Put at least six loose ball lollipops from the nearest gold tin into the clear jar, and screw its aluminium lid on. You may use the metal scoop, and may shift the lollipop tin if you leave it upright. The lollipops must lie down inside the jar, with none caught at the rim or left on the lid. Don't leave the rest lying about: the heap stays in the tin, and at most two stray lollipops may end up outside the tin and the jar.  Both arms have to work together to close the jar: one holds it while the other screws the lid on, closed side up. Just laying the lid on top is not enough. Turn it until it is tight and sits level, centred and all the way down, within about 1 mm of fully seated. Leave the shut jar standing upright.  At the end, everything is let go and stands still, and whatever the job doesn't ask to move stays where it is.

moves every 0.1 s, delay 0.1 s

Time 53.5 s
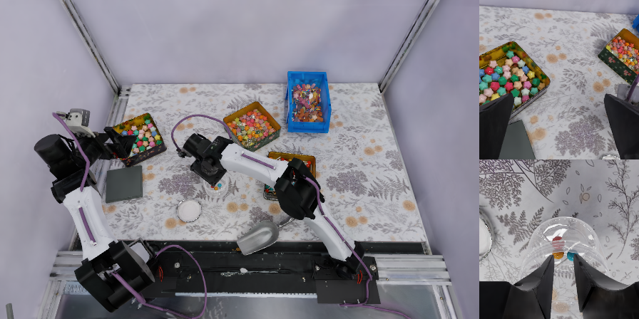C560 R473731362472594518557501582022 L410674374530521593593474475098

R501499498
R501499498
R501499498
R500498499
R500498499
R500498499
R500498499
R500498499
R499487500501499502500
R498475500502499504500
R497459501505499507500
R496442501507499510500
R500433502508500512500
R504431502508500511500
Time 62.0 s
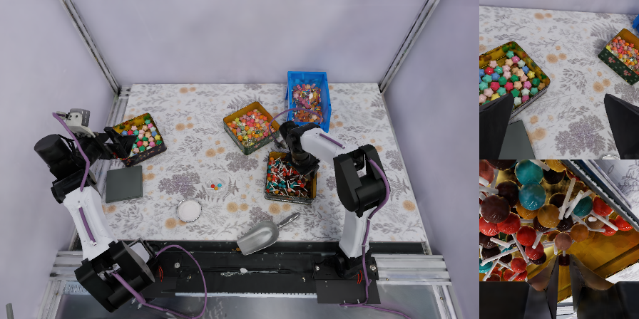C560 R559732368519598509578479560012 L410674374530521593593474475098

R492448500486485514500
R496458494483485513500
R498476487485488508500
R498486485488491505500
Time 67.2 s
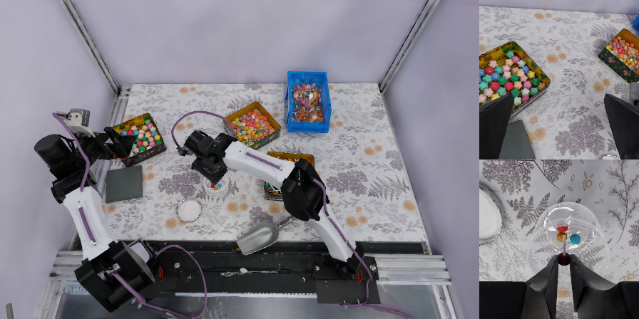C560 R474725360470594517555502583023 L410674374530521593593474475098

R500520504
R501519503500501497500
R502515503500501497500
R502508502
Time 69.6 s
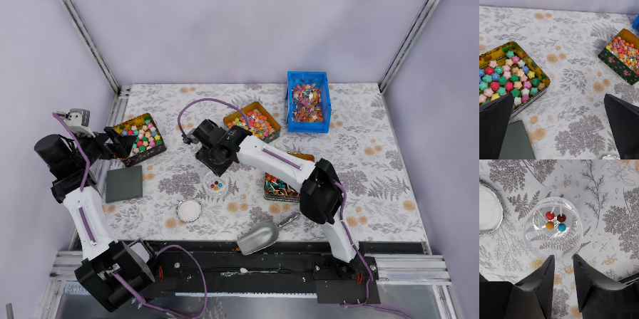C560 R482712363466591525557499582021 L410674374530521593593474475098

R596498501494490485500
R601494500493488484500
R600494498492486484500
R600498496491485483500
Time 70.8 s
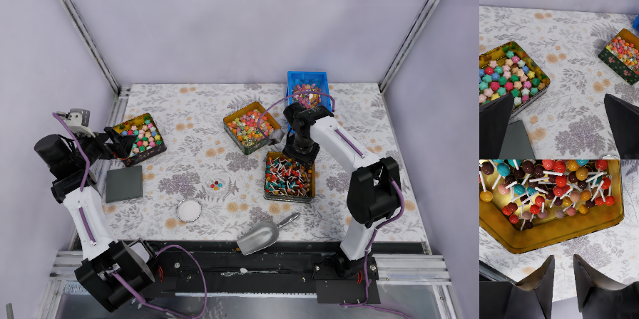C560 R555716367501600506542495591021 L410674374530521593593474475098

R503518500500495499500
R499509503501497500500
R499503503
R500503501
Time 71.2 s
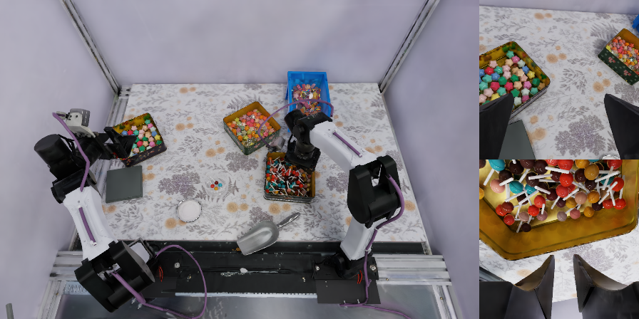C560 R556720367502600506540494592021 L410674374530521593593474475098

R500502499
R500503499
R501502498
R501502498
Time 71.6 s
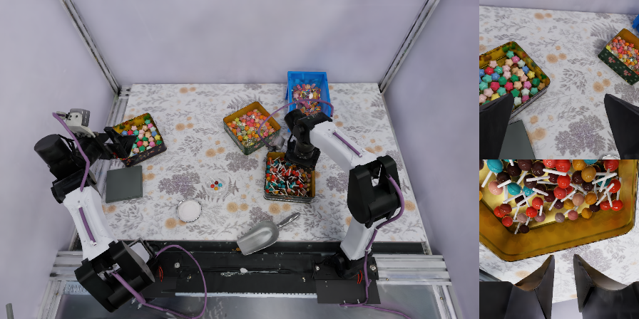C560 R556720367501600506539494592021 L410674374530521593593474475098

R500502498
R500502498
R500502498
R500502498
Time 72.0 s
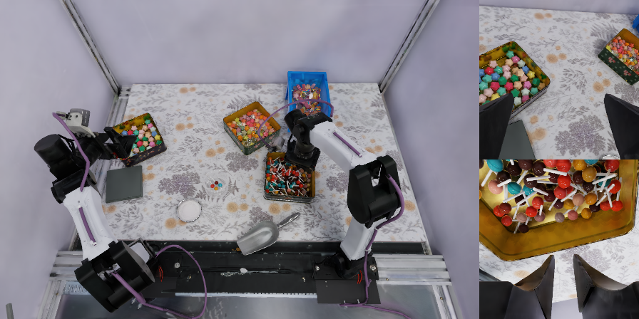C560 R556720367501600506538494592021 L410674374530521593593474475098

R500502498
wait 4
R501511499
R502522499
R503529500
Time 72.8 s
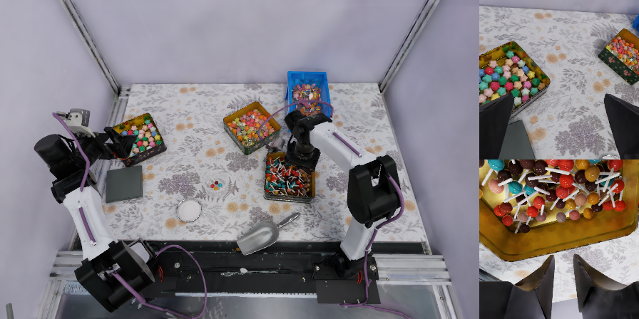C560 R556722366502600505538495592021 L410674374530521593593474475098

R502530503
R499520507503500502500
R499511509504500502500
R498503510504501502500
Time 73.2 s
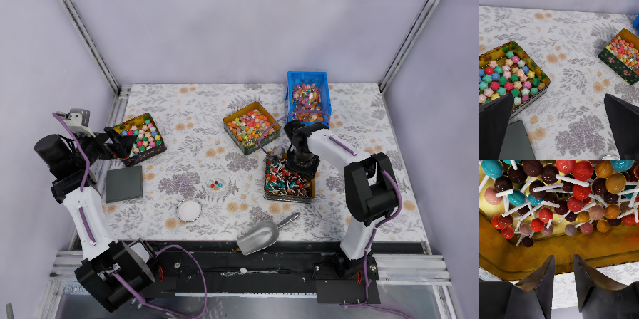C560 R557730364503600503538496592021 L410674374530521593593474475098

R498500508503501502500
R499500506
R500500504
R500500504
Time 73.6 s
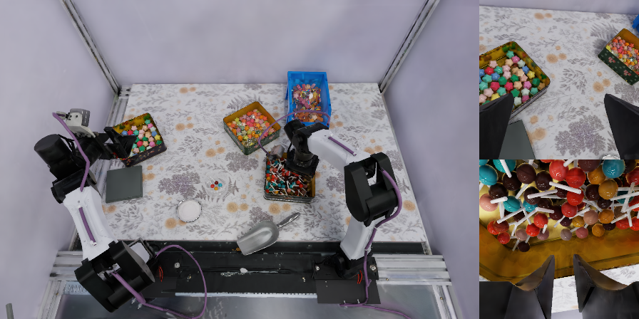C560 R557730365502600505538495592021 L410674374530521593593474475098

R500500503
hold
hold
hold
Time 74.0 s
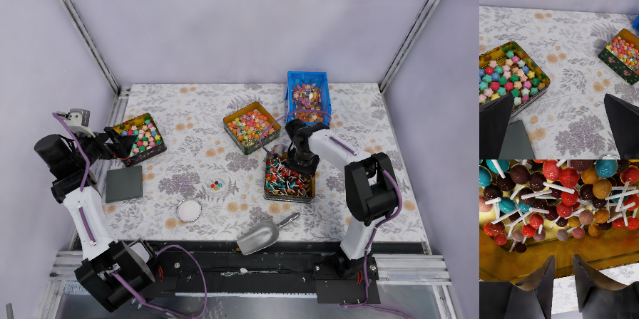C560 R557730366502600506539494592021 L410674374530521593593474475098

R500507500498500499500
R500515499496500498500
R500520498494500498500
R500521498494500498500
R500518498495500498500
R501516498495500498500
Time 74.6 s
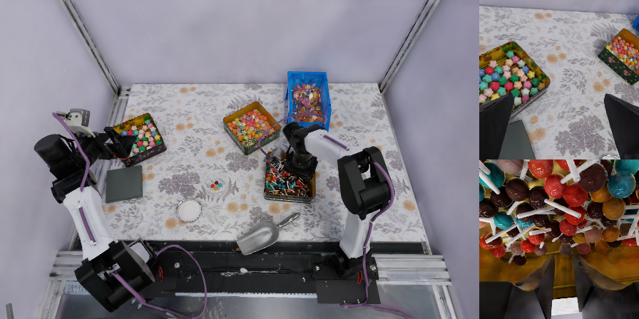C560 R558737365504600499539499592021 L410674374530521593593474475098

R501510498497500499500
R500505499
hold
hold
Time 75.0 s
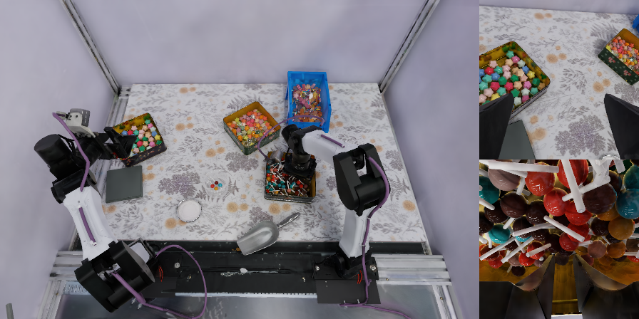C560 R558739365505600497539501592021 L410674374530521593593474475098

R500501499499500500494
R500501499499500500494
R500501499499500500489
R499501498499499500491
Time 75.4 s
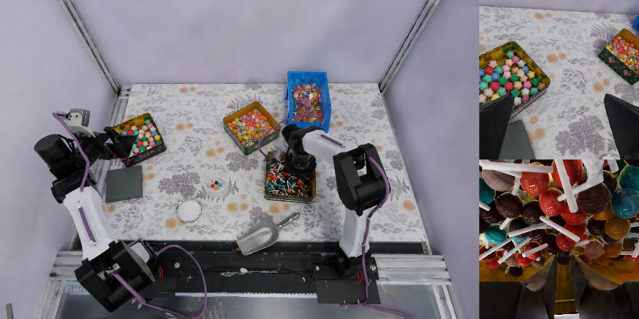C560 R558739366505600498539499592013 L410674374530521593593474475098

R498501497498500500492
R499501497498500500493
R499501498498500500495
R499501498499500500495
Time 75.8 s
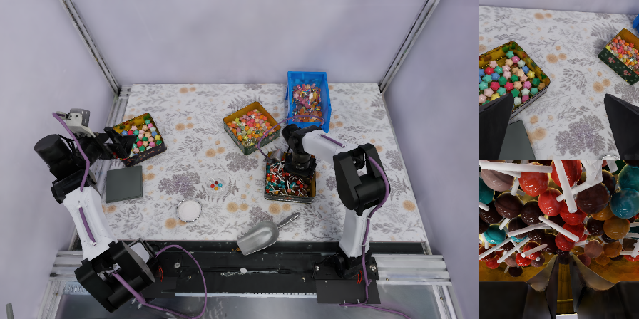C560 R558739366506600498539500592012 L410674374530521593593474475098

R498494499501500501504
R498486500503500502500
R497476501505500503500
R496465502507500504500
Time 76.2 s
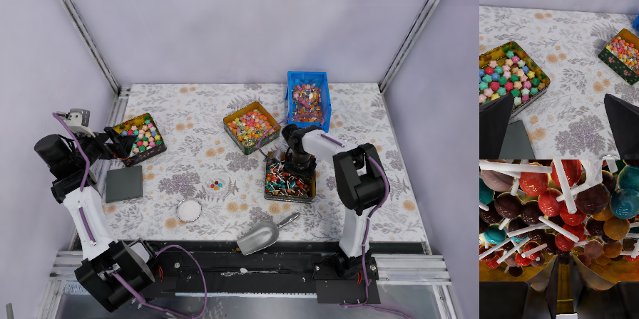C560 R558739366506600498539500592012 L410674374530521593593474475098

R496449502506500503500
R495435504506500502500
R495434504502500500500
R497441499498500499500
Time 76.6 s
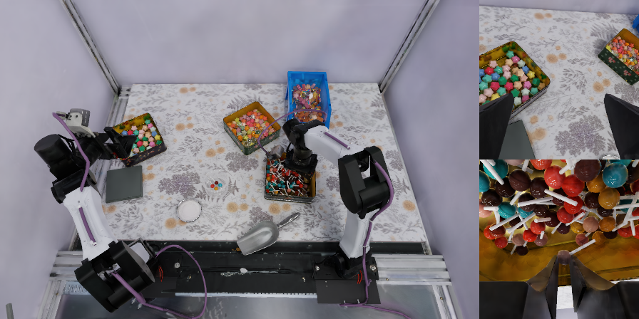C560 R557728368504600500539499592012 L410674374530521593593474475098

R502459492496500498500
R504475489496500498500
R504488489497500498500
R502491493
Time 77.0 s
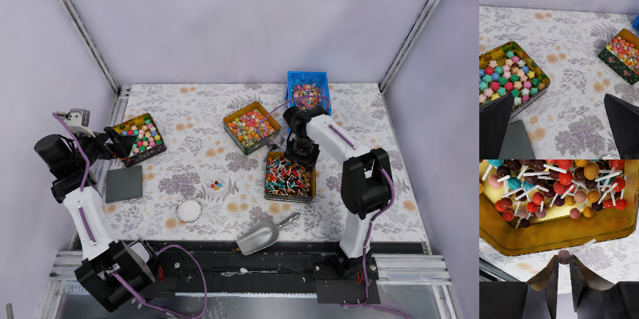C560 R557720367505600496539502592012 L410674374530521593593474475098

R500491497
R499491498
R499492500
R500492501
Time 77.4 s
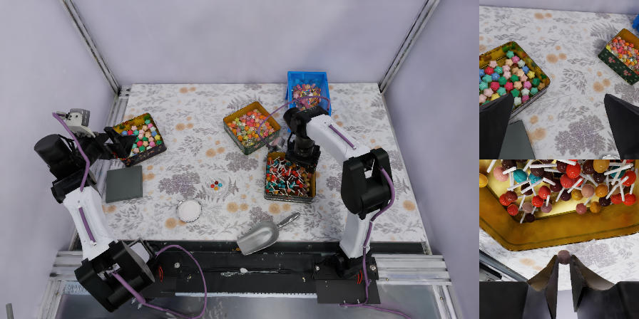C560 R557720366505600494539503592012 L410674374530521593593474475098

R499492502503500500500
R499493502503500500500
R499494502503500500500
R500495502
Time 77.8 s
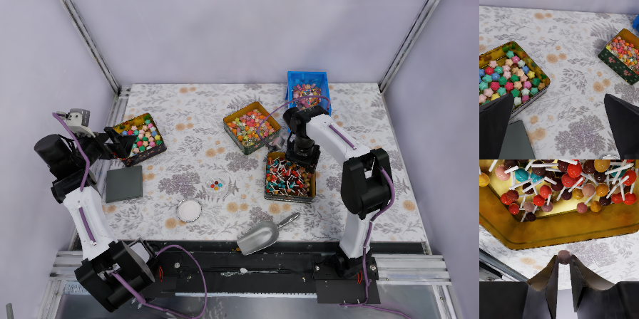C560 R557719366505600495539503592012 L410674374530521593593474475098

R501496502
R501498502
hold
hold
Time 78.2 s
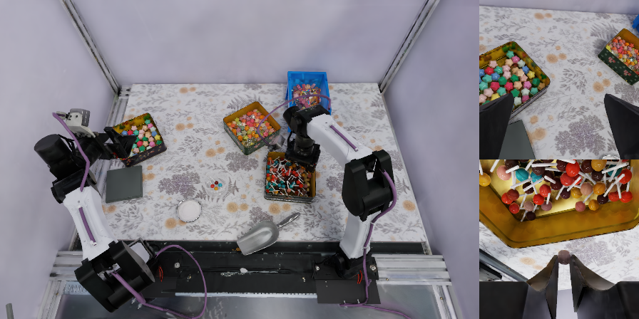C560 R557718366505600496539501592012 L410674374530521593593474475098

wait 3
R489493499
R477485499
R450478497501501503500
R431479493501503505500
R414493488501506510500
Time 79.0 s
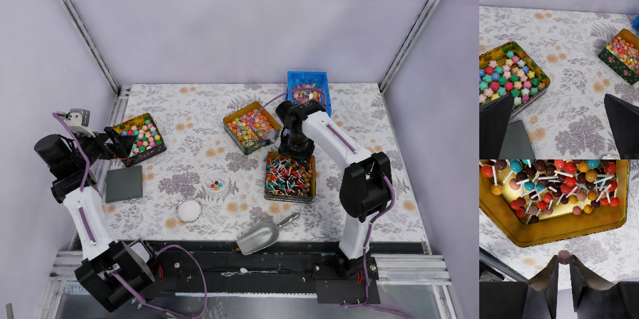C560 R545708368501600505537495593012 L410674374530521593593474475098

R405506486501509514500
R398514486501512518500
R391515492504514522500
R386514498507514524500
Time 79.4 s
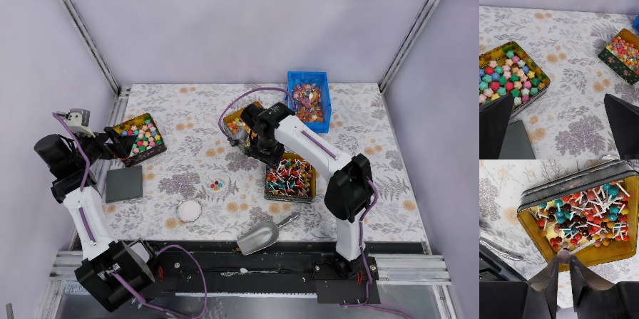C560 R517707363490599509542496591012 L410674374530521593593474475098

R385514500508514525500
R395512503508513524500
R405512505507512522500
R426513507505510518500
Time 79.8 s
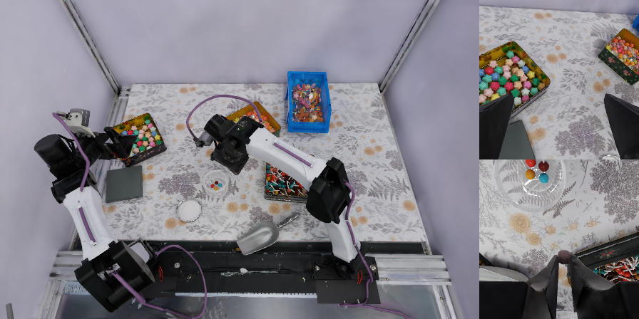C560 R486709359472594519549498587012 L410674374530521593593474475098

R441513509504509514500
R461520511502507508500
R473525511501505504500
R483533510500503500500
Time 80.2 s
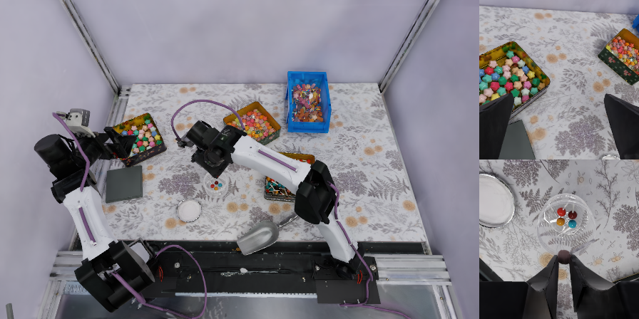C560 R474711360465591522555501584012 L410674374530521593593474475098

R488537508499502498500
R492541508498501497500
R495545507497501496500
R499545505497501495500
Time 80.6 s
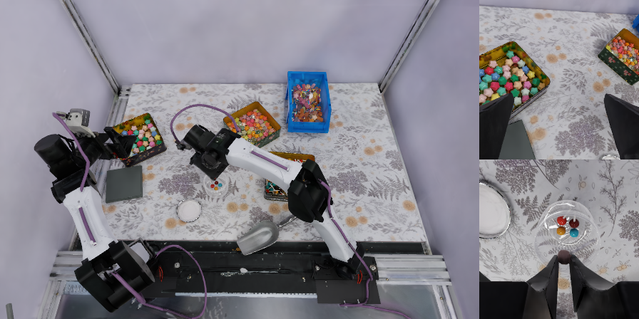C560 R473719360468593520556501583012 L410674374530521593593474475098

R502546502497500495500
R502538502498500496500
R501531502498500497500
R499524504499500498514
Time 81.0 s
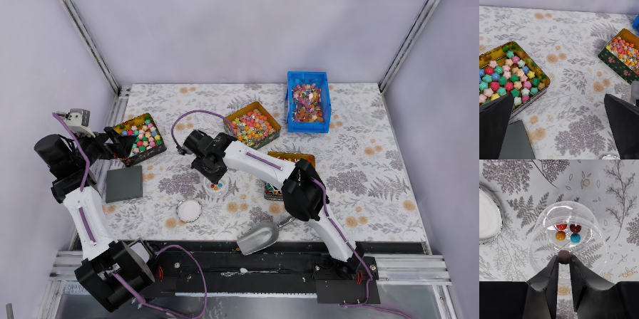C560 R474725360472594518556501583012 L410674374530521593593474475098

R498522504500500499509
R498521504500500499507
R498521504
R500520503
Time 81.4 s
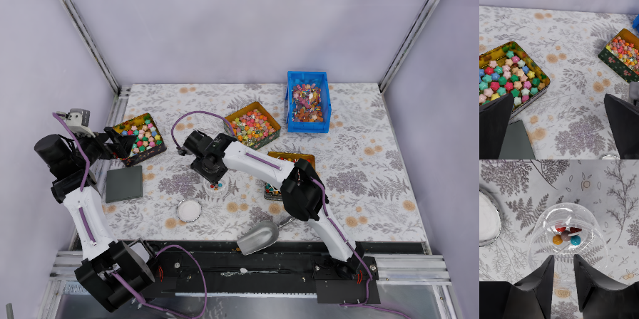C560 R474726360471594518556501583022 L410674374530521593593474475098

R501516502
R502508502
R500500502
R500496502
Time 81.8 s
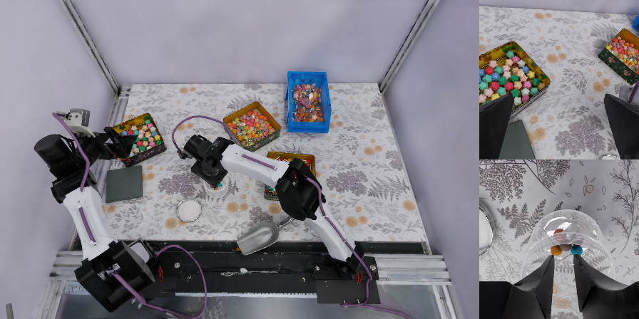C560 R474731360473595517556501583022 L410674374530521593593474475098

R501496501
R502497501
R502497501
R502497500
R502497500
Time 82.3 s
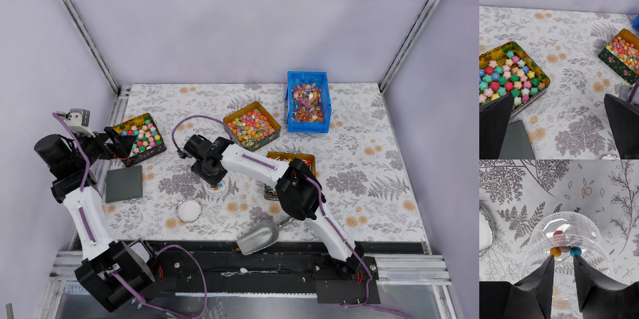C560 R474731361473595518557501582022 L410674374530521593593474475098

R501497499
R501497499
R500496499
R499485500502500502500
R498473501503500505500
R497457501505500508500
R496441501507500511500
R502439502507499511500
R508445502506498509500
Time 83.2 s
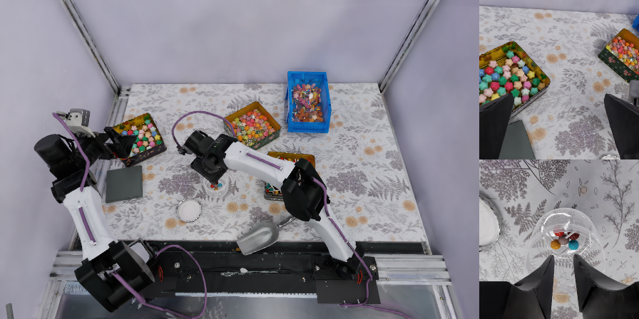C560 R473723361468592521557501582022 L410674374530521593593474475098

R526465503503497502500
R540483503500495496500
R565496504496492490500
R583499505495490486500
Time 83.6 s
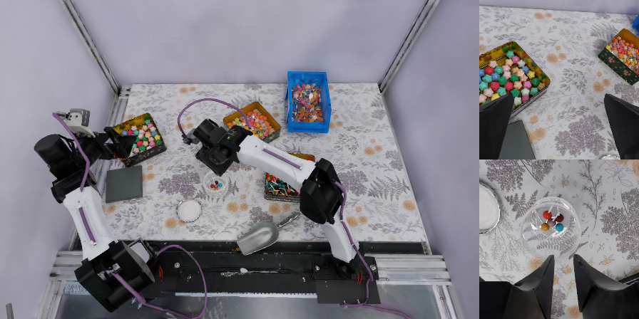C560 R483712364466591525555497583022 L410674374530521593593474475098

R597497505494487484500
R600494505494485484500
R600494503493483484500
R599497501492482484500
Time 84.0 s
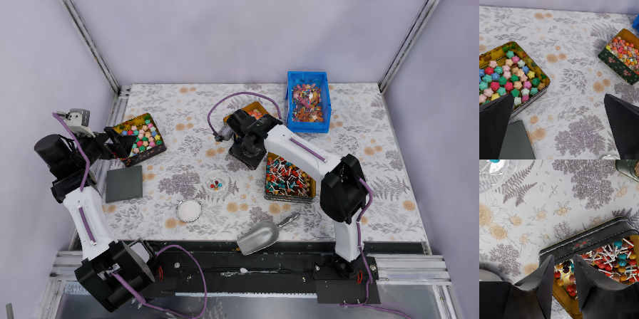C560 R515712369481596520549492587022 L410674374530521593593474475098

R595500499491482484500
R590500498491482484500
R577499498492483486500
R566499497493484487500
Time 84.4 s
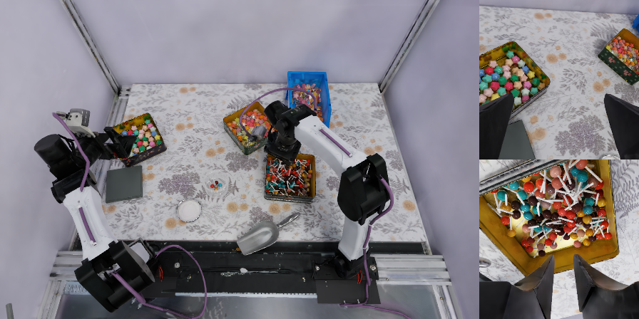C560 R543712372493599511538492592022 L410674374530521593593474475098

R549507496495487490500
R536515495495489492500
R519522495497492495500
R508525499499494498500
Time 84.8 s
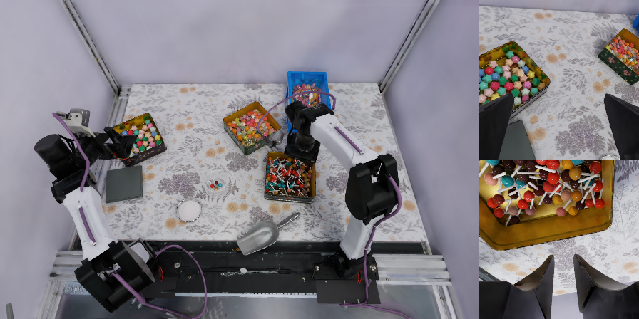C560 R556715371501600506530494595022 L410674374530521593593474475098

R500518502501496500500
R498509504
R497502505
R498500503
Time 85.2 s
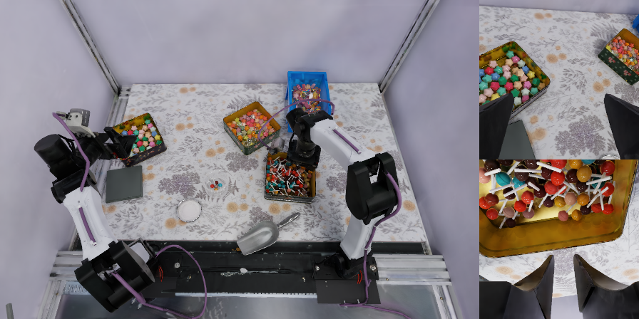C560 R558721371502600506526494596022 L410674374530521593593474475098

hold
hold
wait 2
R500511500
R501521500
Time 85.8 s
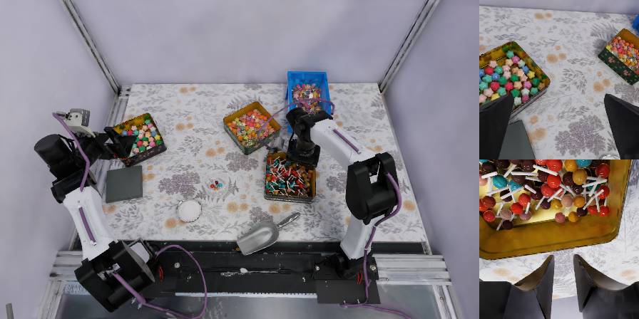C560 R558721371502600507526493596022 L410674374530521593593474475098

R502529500
R502531501
R500522504
R499516504
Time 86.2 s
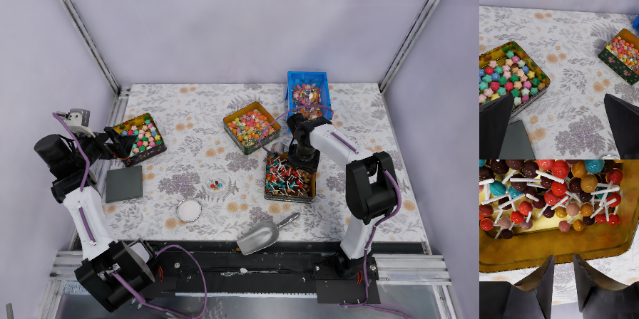C560 R559728370502600506526493596022 L410674374530521593593474475098

R498511504
R499510501
R500509499
R500509498497501499500
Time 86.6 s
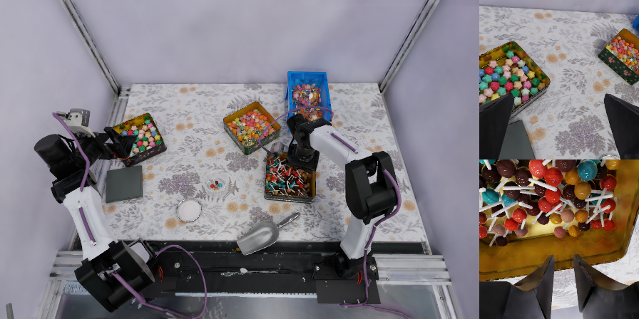C560 R558728371501600509526491596022 L410674374530521593593474475098

R500508498497501499500
R500506499
R500502499
hold
